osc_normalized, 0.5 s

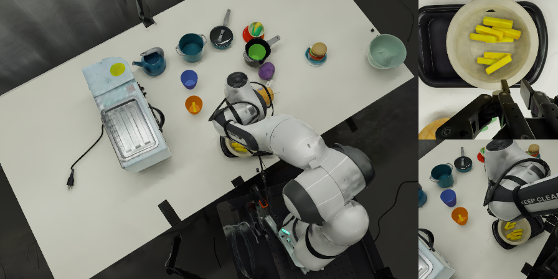R 488 123 108, -17 -3 -99, 26 96 -8, 22. Camera 182 340 1389, 21 -7 -98, -30 -96 0

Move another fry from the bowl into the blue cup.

[-0.053, -0.015, -0.070, -0.030, -0.087, -0.562, 0.49]
